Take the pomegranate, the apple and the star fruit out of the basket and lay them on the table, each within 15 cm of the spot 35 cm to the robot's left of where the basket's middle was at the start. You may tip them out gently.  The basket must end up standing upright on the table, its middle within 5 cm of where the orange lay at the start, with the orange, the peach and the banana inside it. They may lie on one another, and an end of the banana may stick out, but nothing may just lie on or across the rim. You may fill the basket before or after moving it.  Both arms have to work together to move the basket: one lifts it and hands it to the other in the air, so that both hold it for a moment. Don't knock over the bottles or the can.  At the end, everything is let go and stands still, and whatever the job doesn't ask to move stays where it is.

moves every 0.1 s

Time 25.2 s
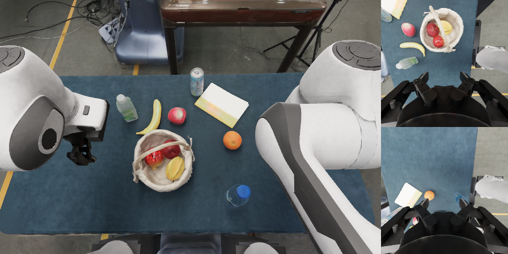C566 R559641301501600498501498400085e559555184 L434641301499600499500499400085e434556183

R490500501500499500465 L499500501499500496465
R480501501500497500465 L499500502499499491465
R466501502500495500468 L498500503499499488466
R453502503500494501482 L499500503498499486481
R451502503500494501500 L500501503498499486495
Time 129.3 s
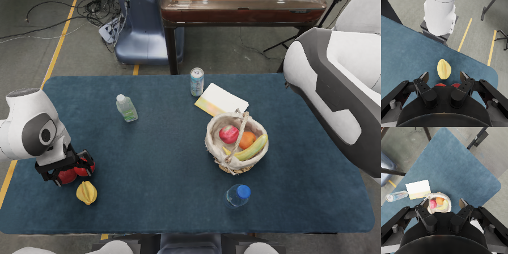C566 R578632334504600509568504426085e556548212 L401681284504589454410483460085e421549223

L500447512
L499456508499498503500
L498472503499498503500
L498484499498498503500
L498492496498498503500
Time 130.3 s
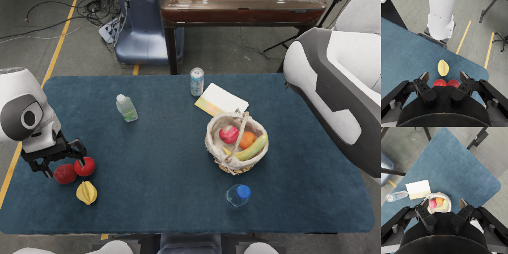C566 R578632334504600509568504426085e556548212 L401668287503588453411481458085e420549217

L499497499
L500498499
hold
hold
hold
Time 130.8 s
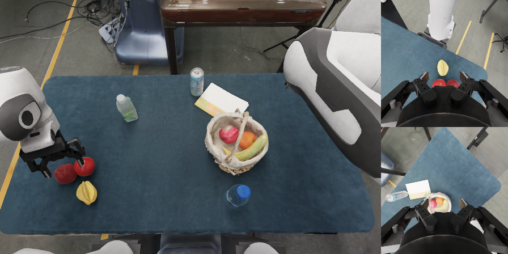C566 R578632334504600509568504426085e556548212 L401667287503589454411481458085e420549216

hold
hold
hold
hold
hold
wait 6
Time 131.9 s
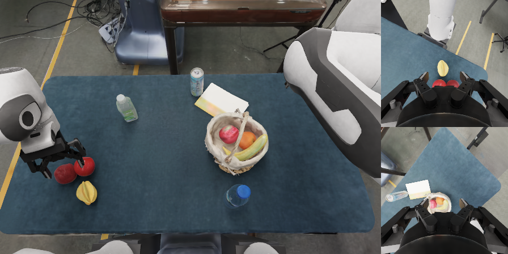C566 R578632334504600509568504426085e556548212 L401667287503588453411481458085e420549216

hold
hold
hold
hold
hold
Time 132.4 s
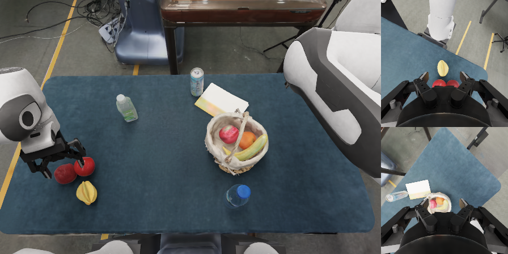C566 R578632334504600509568504426085e556548212 L401667287503588453411481458085e420549216

done
